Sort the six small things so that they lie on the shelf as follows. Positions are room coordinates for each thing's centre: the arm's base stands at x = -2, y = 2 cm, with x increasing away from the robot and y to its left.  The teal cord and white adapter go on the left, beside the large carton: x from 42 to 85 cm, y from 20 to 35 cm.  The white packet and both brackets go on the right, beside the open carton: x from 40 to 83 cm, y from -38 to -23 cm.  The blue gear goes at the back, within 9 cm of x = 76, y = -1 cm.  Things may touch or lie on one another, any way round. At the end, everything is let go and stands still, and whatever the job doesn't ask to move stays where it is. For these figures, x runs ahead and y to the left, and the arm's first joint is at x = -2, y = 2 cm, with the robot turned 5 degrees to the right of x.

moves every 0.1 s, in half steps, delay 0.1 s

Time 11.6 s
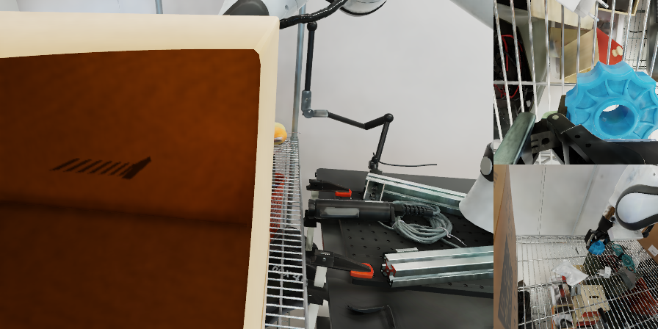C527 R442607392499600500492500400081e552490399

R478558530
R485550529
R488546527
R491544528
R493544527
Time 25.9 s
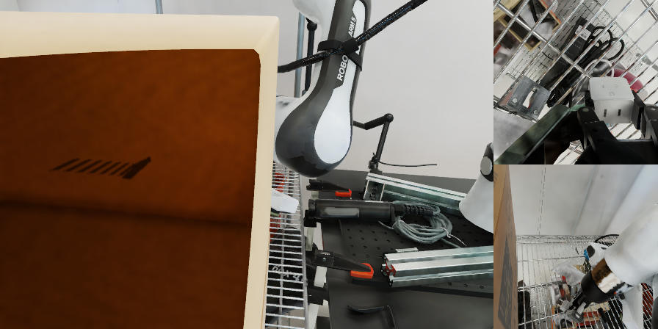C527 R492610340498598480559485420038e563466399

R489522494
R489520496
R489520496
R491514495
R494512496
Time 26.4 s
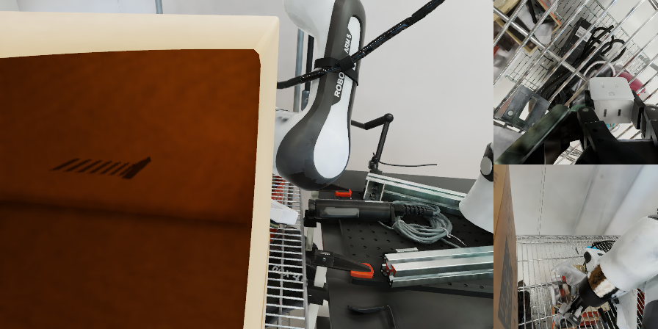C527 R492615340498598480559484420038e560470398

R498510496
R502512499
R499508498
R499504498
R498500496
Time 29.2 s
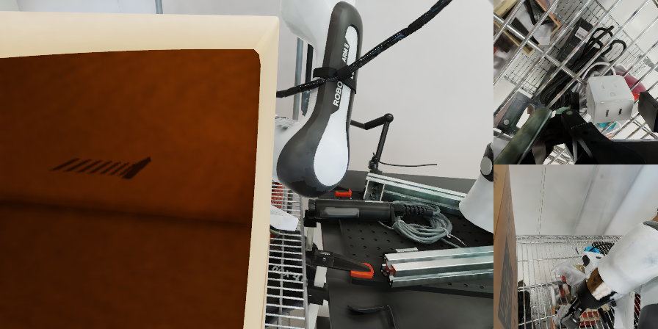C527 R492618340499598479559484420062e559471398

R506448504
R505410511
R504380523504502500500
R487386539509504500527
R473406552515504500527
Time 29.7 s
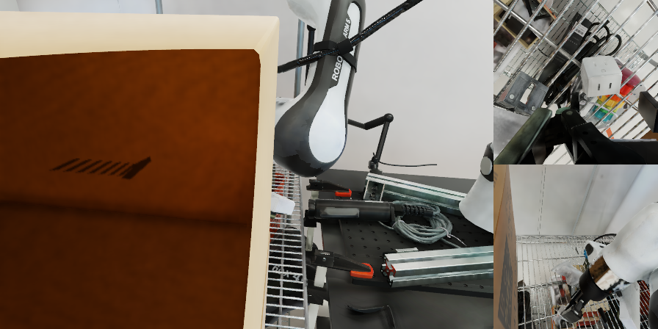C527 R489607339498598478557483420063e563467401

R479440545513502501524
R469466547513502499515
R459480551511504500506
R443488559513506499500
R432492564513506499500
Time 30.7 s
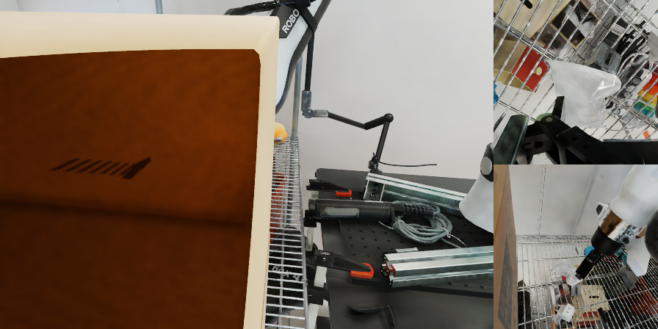C527 R470595358499600493549494413089e564465399

R445512490506504499500
R454512490506504499500
R459510492506504499500
R462508493507504501500
R464508492507502501500
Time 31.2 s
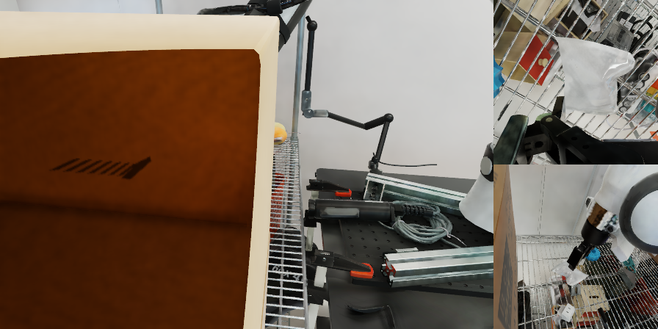C527 R462595356500600496548496412089e559471396

R468508492507502501500
R469508494507502501500
R469508494507502501500
R471508493507502501500
R476508495507502501500
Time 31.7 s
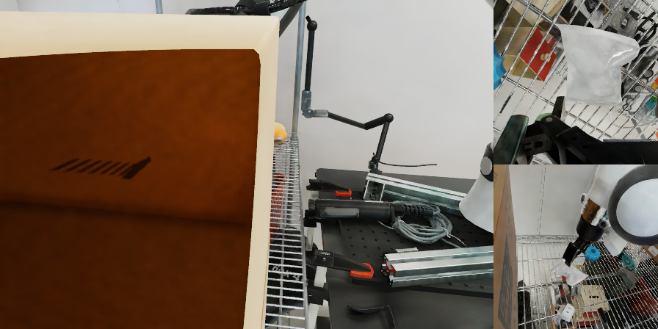C527 R458595355501600497547497412089e557474394

R483506497507502501500
R487506499505500502500
R489506500
R490506502
R492506501
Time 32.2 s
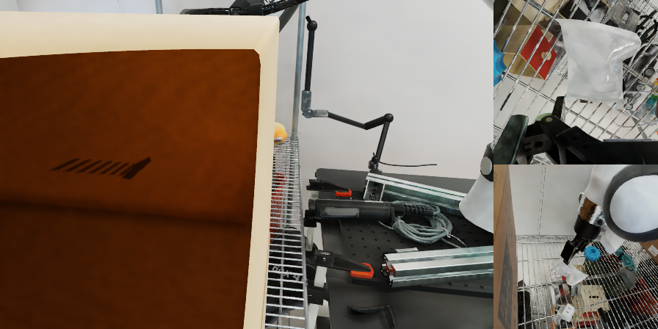C527 R456596355501600498546497411089e556475393

R491506500
R495504498
R495502498
hold
hold
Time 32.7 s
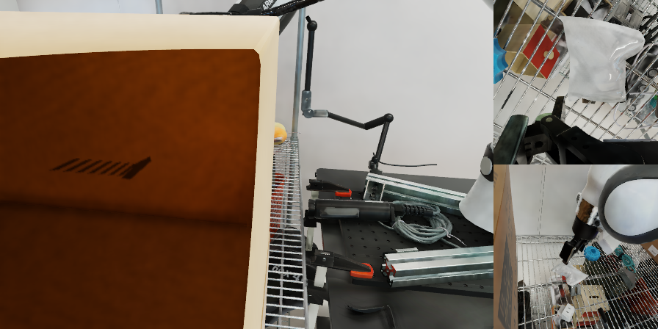C527 R455596354500600500547500412089e556475391

hold
hold
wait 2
R497524499500502500500
R493546499
R489568496500504500500
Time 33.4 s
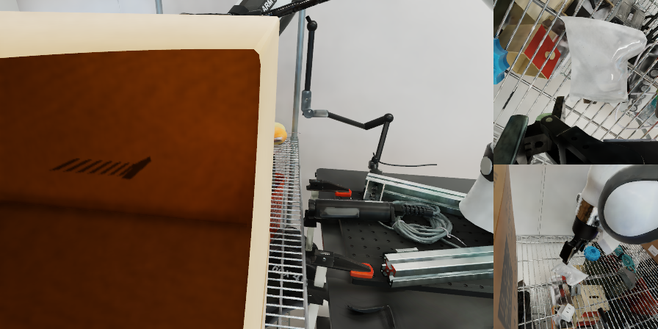C527 R455597355501600500546500411089e555477391

R486582493
R484586490
R487582491
R485556491
R487546495
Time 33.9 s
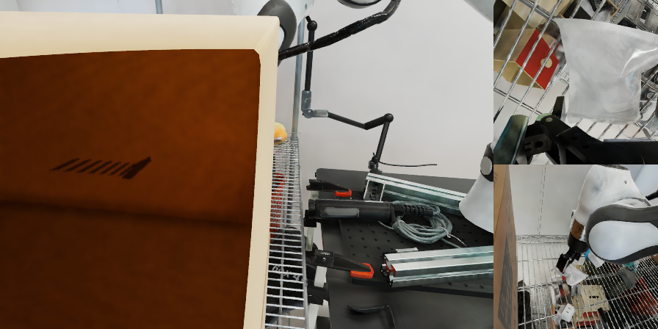C527 R455612355502600501545500411089e551485390

R487536495
R489530496
R490528498
R488526499
R489524500
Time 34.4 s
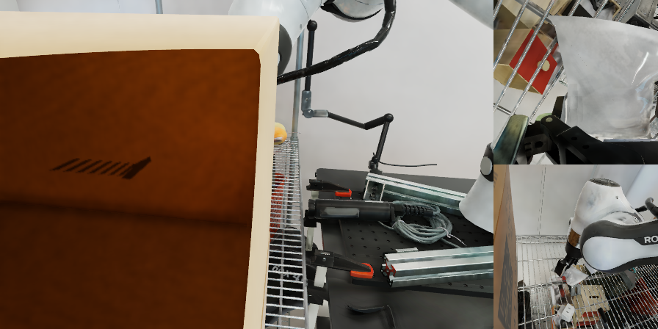C527 R455619355502600501545500411089e550490389

R489518500
R489516500
R489516500
R493512499
R495508498
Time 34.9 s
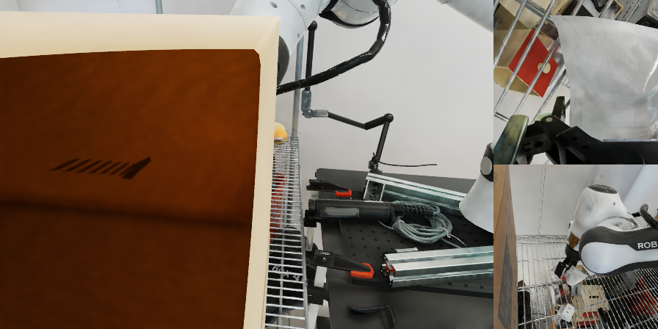C527 R455622355502600501545500410089e549492389

R497504499
R499500498
hold
hold
hold
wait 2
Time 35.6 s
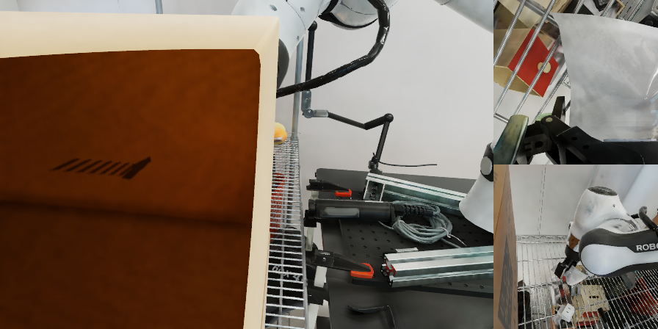C527 R454623355501600500545500411089e549493389

hold
R504498500
R503496501
R503496501
R503494501
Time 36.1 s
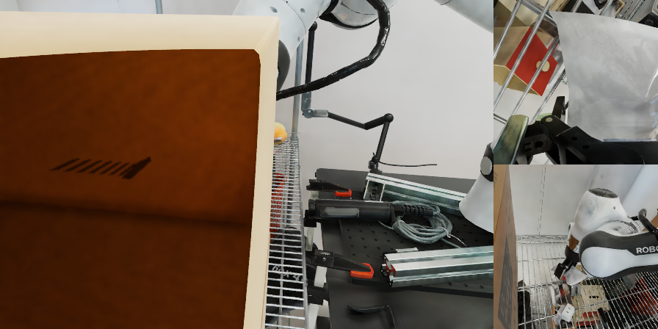C527 R455623355500600500545500411089e549493389

R503494501
R503494501
R501496502
hold
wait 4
R500500500500500500460
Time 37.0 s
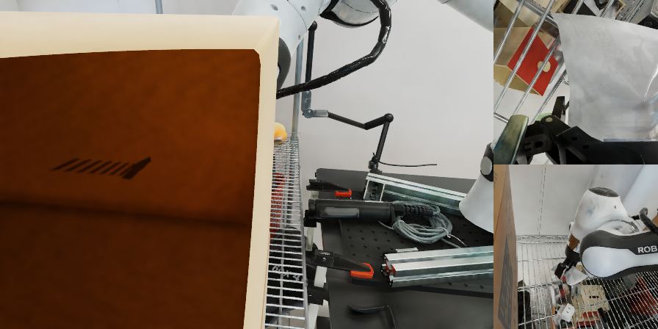C527 R455623355500600500545500411089e549492389

R500500500500500500460
R500500500500500500460
R502502499500500500460
R503504501500500500460
R503504501500500500460
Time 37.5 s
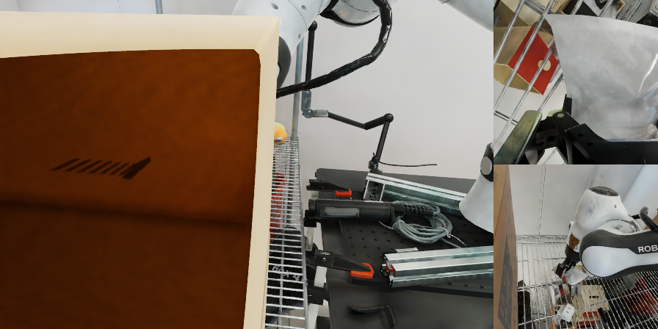C527 R454622355500600500545500411074e549492389

R503504501500500500460
R503504501
R503504501
R503504501
R503504501
R503504501
R502504499
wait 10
R502480499
R500458500
R501418506
R499378513500502500490
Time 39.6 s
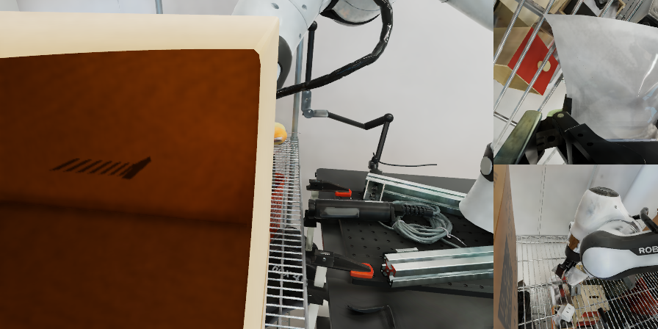C527 R455622355500600501545501411074e549490389

R497360537502506499490
R501356556502508499490
R507384574501508497490
R511412583501506497490
R512442585500506496490
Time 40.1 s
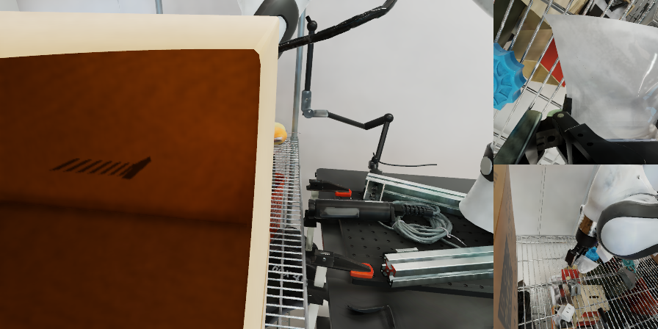C527 R453605364498600504542505409074e553480392

R510458585
R506466585498502496490
R503468589499502498490
R501466590502502499490
R498464589502502499490
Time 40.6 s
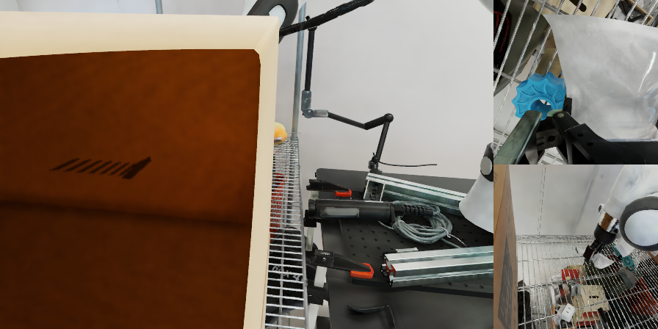C527 R455604382499600507537506407074e556477399

R496462589503502501490
R495462590
R493464591503500501490
R491464592503500501490
R488466591503502501490
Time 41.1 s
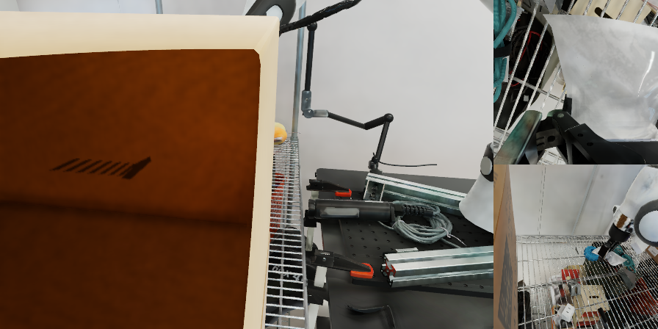C527 R456604400500600510533509406074e558477404

R487464592
R483466593501500502490
R483466593501500502490
R481468594503502501490
R480470592
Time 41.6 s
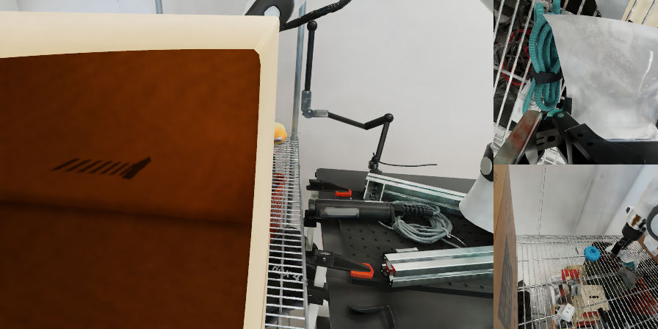C527 R457603418500599513529512405074e560477408

R479474590503502501490
R478476593
R478480593500502500490
R477482596500502500490
R477484596500502500490
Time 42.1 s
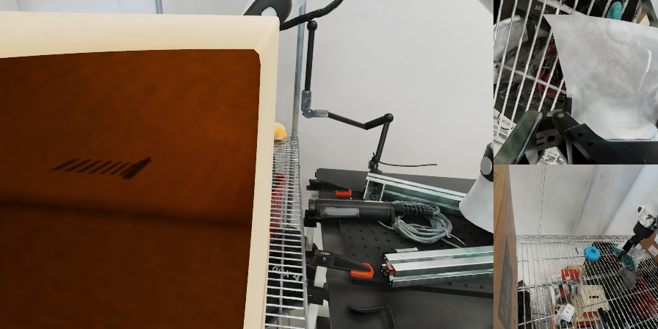C527 R457601436500599517525516405074e561478413

R476484597500502500490
R475484595500502500490
R476486597500502500490
R475492595500502500490
R475498595500502500490
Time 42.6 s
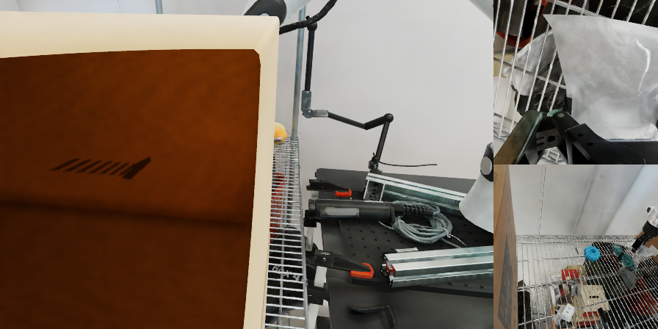C527 R458601454501598520522519404074e561483417

R471520587
R467534577498502501490
R466530555
R467536535
R471534519
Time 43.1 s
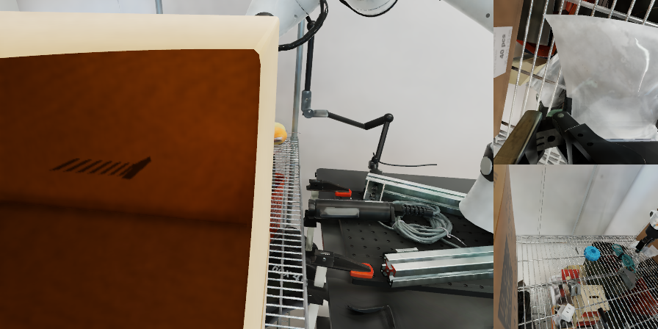C527 R457608467502597522519521404074e559492420

R475532513
R475516509
R475510509
R476506511
R478504510
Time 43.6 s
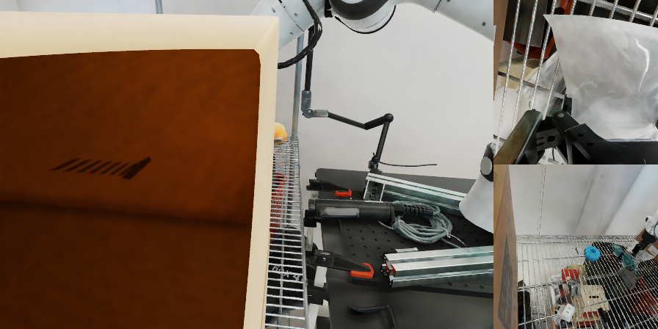C527 R456616468503598521518520404074e558500421

R479504512
R479498512
R480498509
R484496507
R485498507
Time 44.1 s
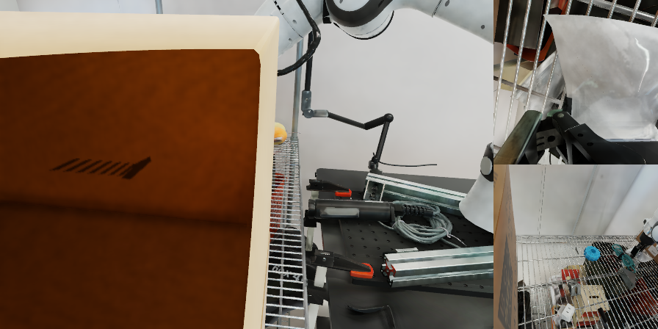C527 R456619467503598521518520404074e557502421

R484494507
R482490508
R480486509500496504490
R480484509500496504490
R482486508
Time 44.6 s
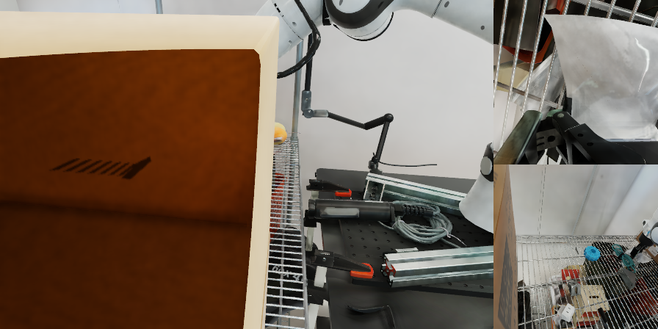C527 R457620467504598521519520404074e557503421

R485490507
R490496502
R495502498
R498504495
R499504494
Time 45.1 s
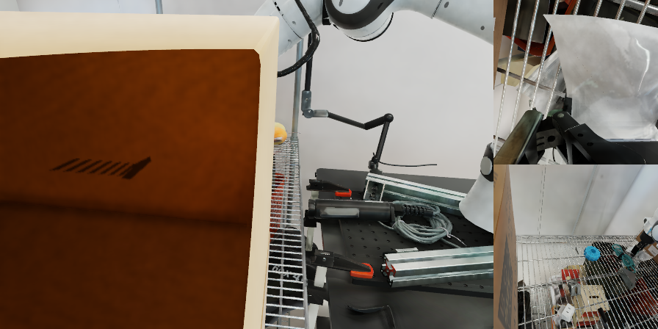C527 R455618469502598522520521404074e557503421

R500502496
hold
hold
R504498498
R504498498
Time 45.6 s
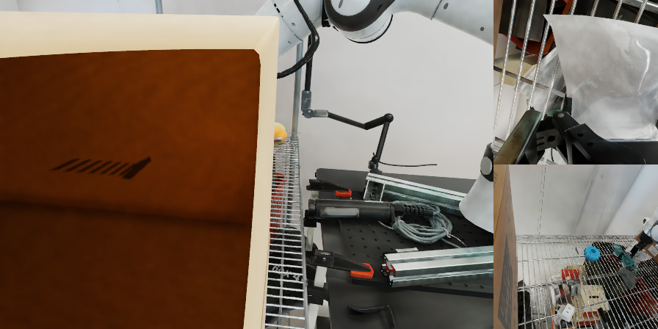C527 R454619469501598521520520404074e557504421

R504498498
R504498498
R504498500499500498515
R504498500499500498515
R504498500499500498515
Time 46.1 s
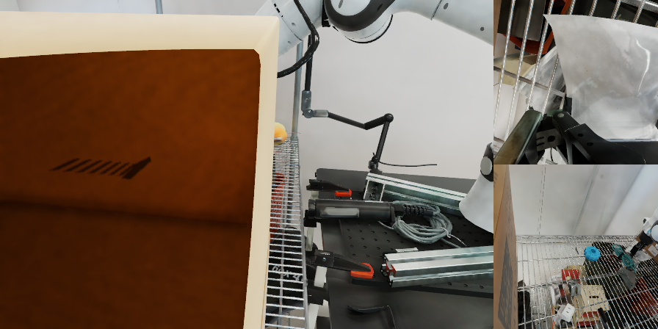C527 R454619468501598521520520404077e557504421

R504498500499500498509
R504498500
hold
hold
hold
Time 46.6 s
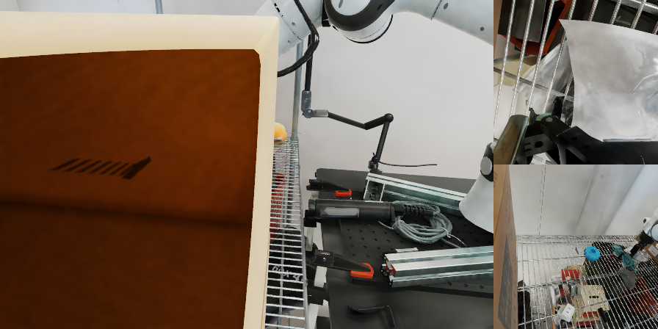C527 R454618468502598520520519404089e557503421

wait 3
R505476496
R507454492
R511418491
R517390488
R515390469493502499500
R512402453488504499500
R512432433486504498500
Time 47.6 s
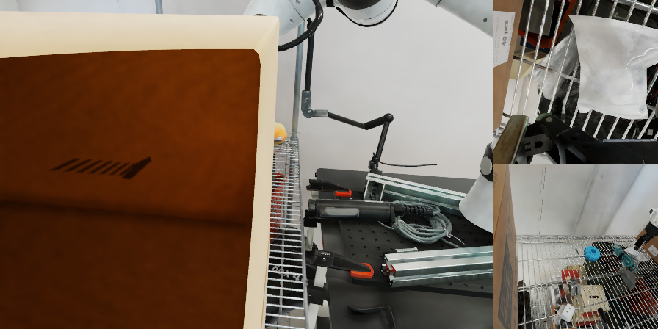C527 R453604467501598519519518404089e559495421

R513458422487504499500
R516480414487504499500
R518490413487504499500
R518492419487506499500
R517492431489508500500
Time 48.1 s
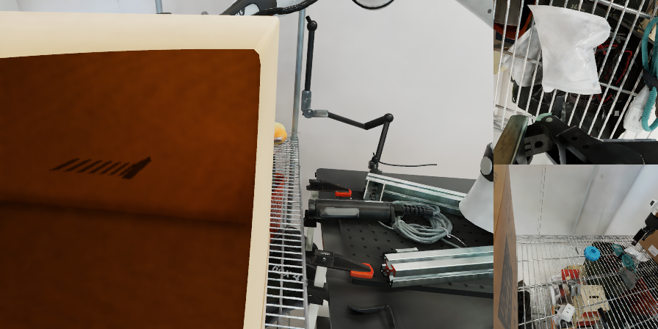C527 R452596452501600509519508402089e561487419

R516492442492510501500
R517494464496508502500
R514494472496508502500
R511496475496508502500
R509496476497508503500
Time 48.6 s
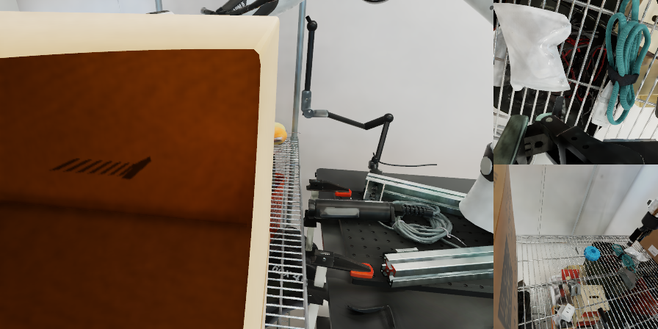C527 R453596442502600503518502402089e561483418

R508496479499508503500
R508496479499508503500
R506496480499508503500
R504496480499506503500
R504496485500506504500
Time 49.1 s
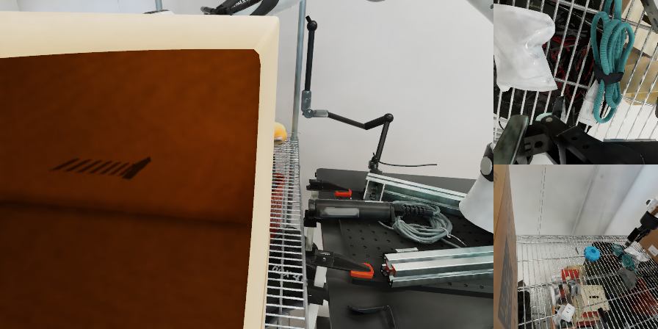C527 R453595438502600500517500401089e562482418

R505498491500506504500
R505498498502508504500
R504498500502508504500
R505498502502506504500
R505498502502506504500
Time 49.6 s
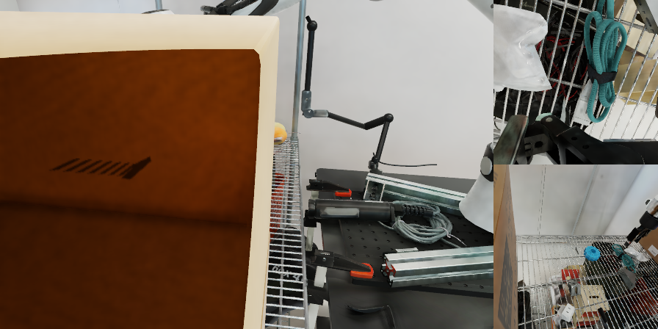C527 R454595436502600499517499401089e562482418

R503498501502506504500
hold
hold
hold
hold
